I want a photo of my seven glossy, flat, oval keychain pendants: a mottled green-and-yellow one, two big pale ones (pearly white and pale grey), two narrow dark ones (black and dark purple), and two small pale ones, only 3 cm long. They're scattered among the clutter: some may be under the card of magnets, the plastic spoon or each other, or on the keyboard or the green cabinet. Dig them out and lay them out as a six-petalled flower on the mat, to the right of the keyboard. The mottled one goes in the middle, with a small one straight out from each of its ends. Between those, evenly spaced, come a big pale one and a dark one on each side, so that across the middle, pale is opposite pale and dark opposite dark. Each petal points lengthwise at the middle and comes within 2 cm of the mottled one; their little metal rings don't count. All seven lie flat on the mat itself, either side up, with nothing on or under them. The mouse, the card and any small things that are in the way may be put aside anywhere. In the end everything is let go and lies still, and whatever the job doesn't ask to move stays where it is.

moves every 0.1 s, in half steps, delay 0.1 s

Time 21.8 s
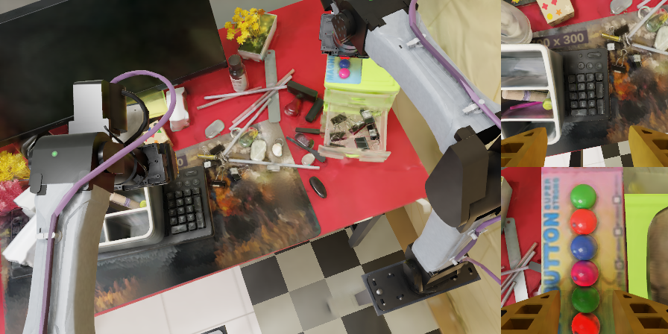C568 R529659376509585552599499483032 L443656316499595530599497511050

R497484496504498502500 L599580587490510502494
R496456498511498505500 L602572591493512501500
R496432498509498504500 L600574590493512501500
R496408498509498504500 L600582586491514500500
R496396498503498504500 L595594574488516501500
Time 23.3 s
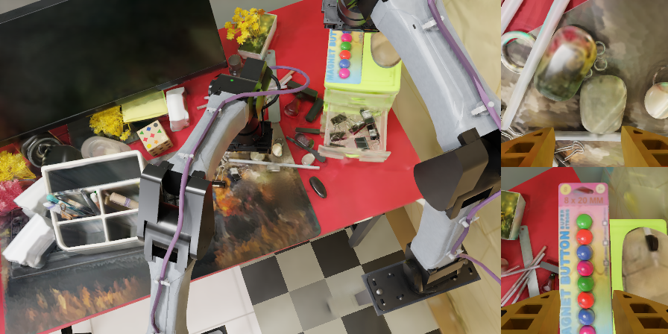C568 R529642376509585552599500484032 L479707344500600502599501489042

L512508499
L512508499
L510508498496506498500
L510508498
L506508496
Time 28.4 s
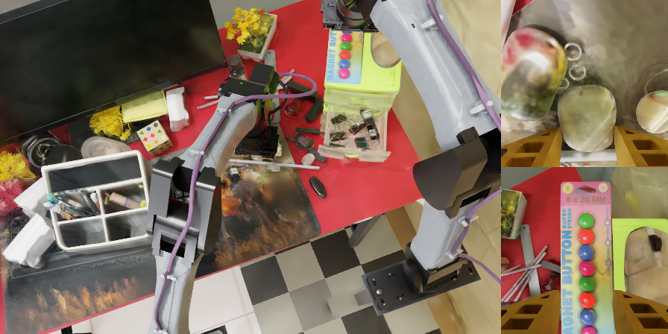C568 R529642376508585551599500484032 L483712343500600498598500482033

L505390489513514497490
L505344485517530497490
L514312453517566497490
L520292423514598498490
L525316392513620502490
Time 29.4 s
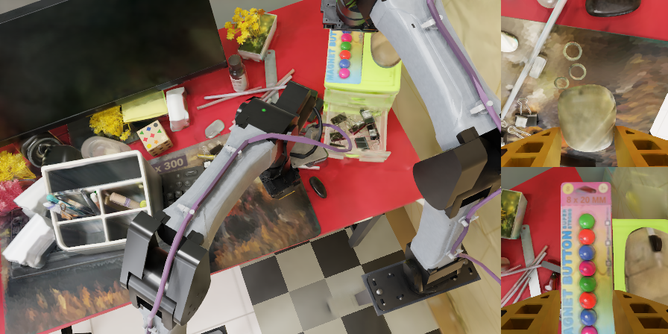C568 R529642376508585552599500484032 L494691312500600498530498405033

L515546456521598493490
L515554487523576489490
L513544513518546491490
L513536522512528495490
L511516523508514497490
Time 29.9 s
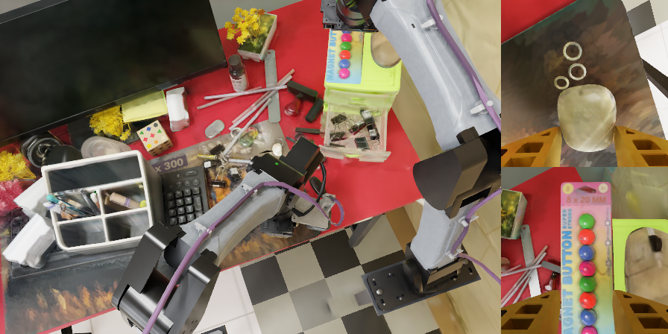C568 R529642376508585552599500484032 L495707304500600499486499401033

L504508511503508499490
L499492506502504501490
L497488505
L497488505
L498488504
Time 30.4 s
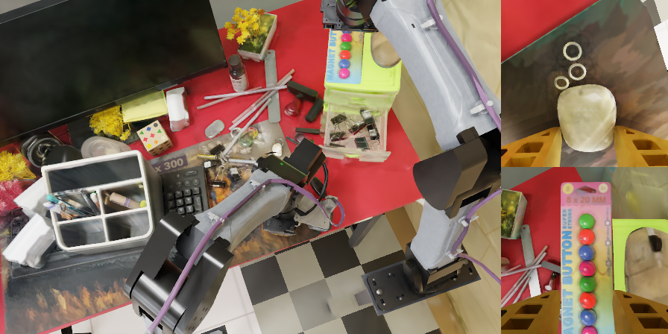C568 R529642376508585552599500484032 L496712305500600499482499402033

L498488504
L498488504
L498488504
L498488504
L497488505
L497488505
L498488504
L498488504
L498488504
L498488504
L498488504
L499490502
L499490502
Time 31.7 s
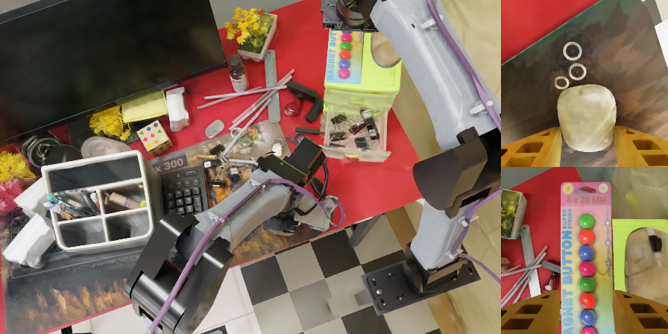C568 R529642376508585552599500484032 L496711305500600499481499402033

L498490499
L498492499
L499492497
L499492497
L499492497
L498494499
L498496499
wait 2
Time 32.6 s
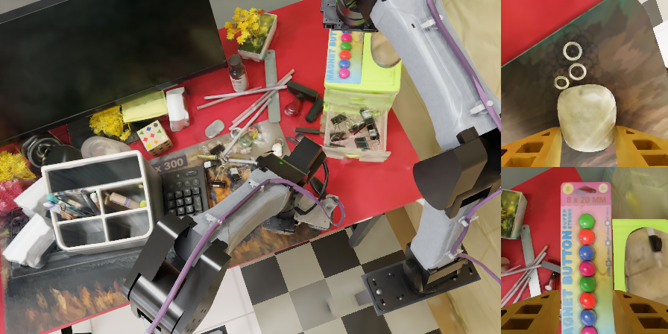C568 R529642376508585552599500484032 L496710305500600500481500402033

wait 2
L500506500497500501490
L500510500
L500512500
L499514497
L499514497496500503517
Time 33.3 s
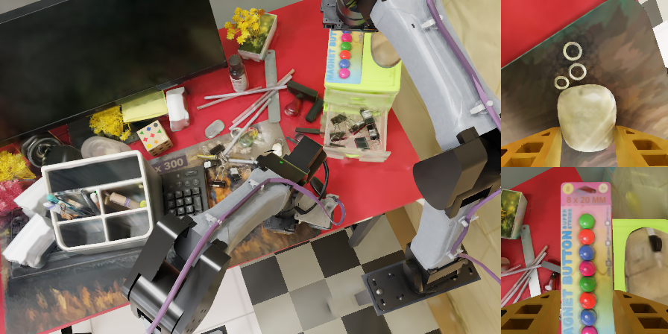C568 R529642376508585552599500484032 L496710306500600500481500402033

L499514497496500503517
L499514497496500503515
L497514496
L498514495
L496514494
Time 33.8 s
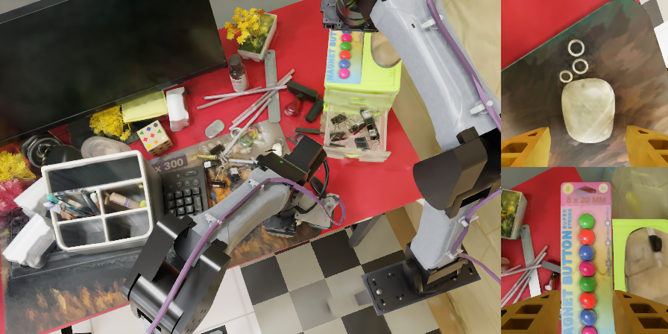C568 R529642376508585552599500484032 L497710306500600500481500402048

L497482496504500497500
L498448499512500490500
L480422526513482482500
L463402553512464475500
L436418589507450472500
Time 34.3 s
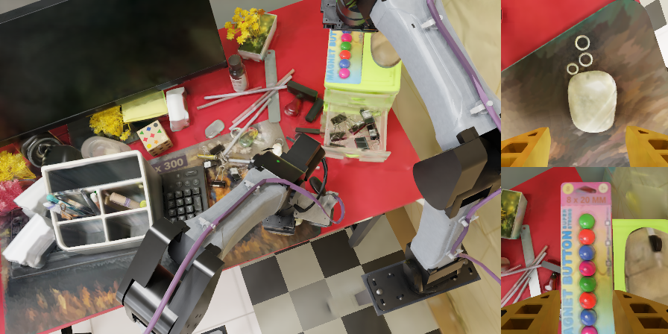C568 R529642376508585552599500484032 L494704309504600504486505401048

L426440613504444470500
L425460619503446468500
L430482617500448469500
L432502614497450470500
L435506617500450469500
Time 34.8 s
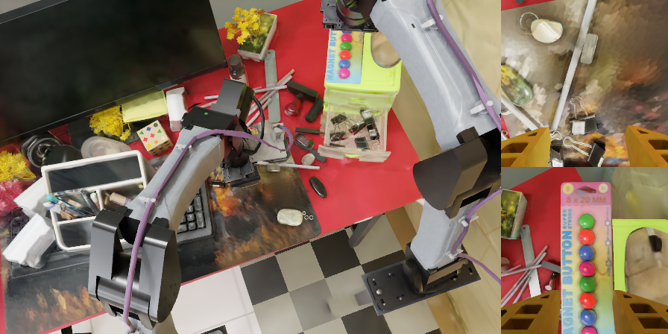C568 R529642376508585552599500484032 L475696335516598513526509404048

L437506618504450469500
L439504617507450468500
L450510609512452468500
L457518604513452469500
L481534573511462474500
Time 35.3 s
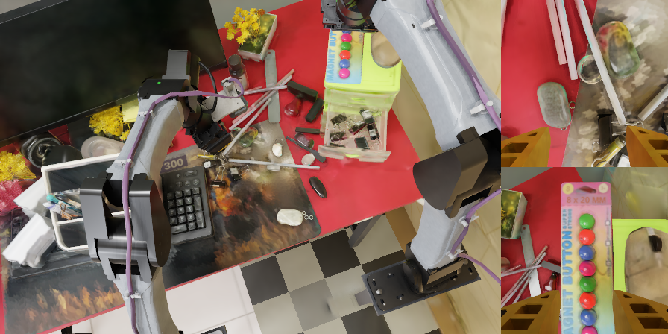C568 R529642376508585552599500484032 L459700355523595520557504418048

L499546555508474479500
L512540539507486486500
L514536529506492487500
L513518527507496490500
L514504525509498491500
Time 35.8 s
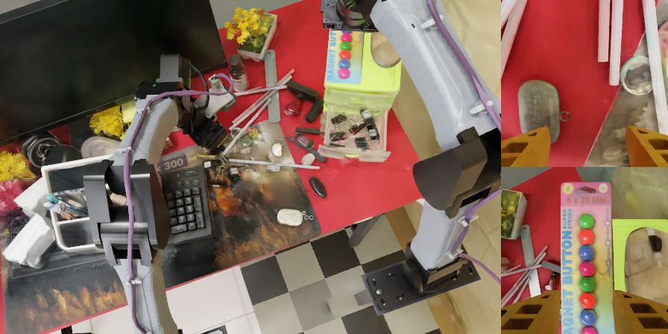C568 R529642376508585552599500484032 L456709359524595520566499425048

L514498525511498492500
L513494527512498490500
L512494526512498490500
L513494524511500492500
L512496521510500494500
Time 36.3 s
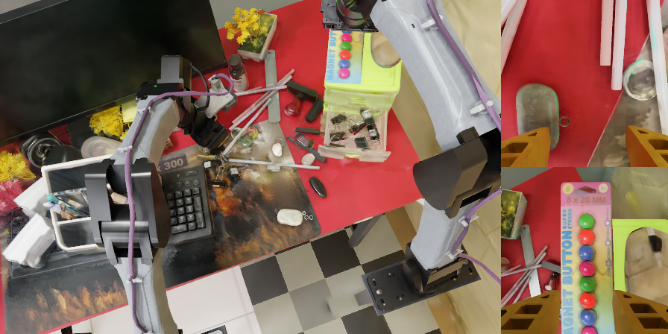C568 R529642376508585552599500484032 L457709360526594522567499425048

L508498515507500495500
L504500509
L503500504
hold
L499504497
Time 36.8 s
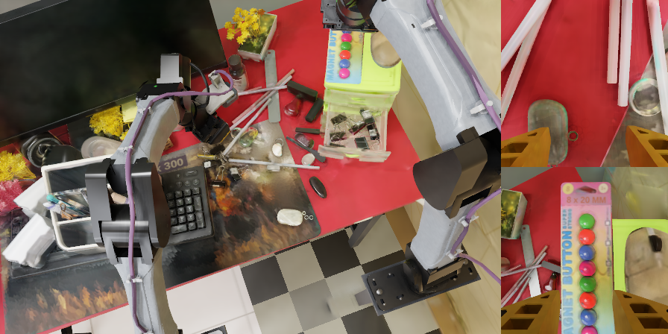C568 R529642376508585552599500484032 L458708362528592526567500425048

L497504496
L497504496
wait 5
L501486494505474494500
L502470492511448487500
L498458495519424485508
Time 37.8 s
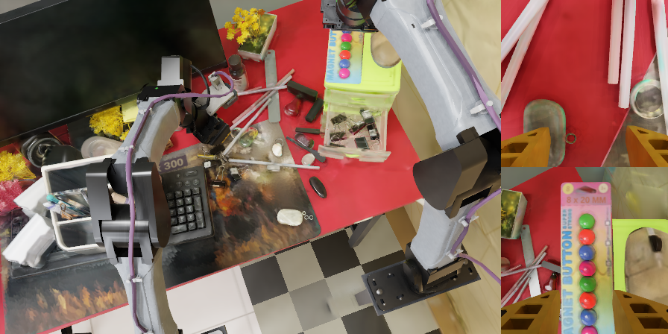C568 R529642376508585552599500484032 L458711361529592528573498431049

L496444507525410486508
L496442527534402490508
L491434545541396494500
L484434550544392497505
L474434552546390498500
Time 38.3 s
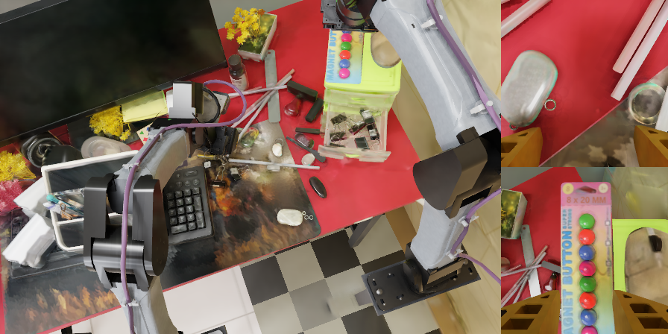C568 R529642376508585552599500484032 L459711357515589542596497473060

L463438551546388503500
L457438550547388505500
L452446547544388511505
L448458546540386513505
L450478542533396514500
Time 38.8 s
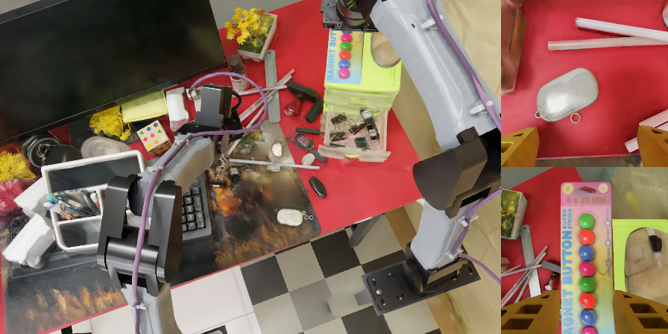C568 R529642376508585552599500484032 L457708363481580556594499533066

L446500522522408513500
L453502501512436513500
L461492489507458513500
L470480488504476513500
L479478492504484513500
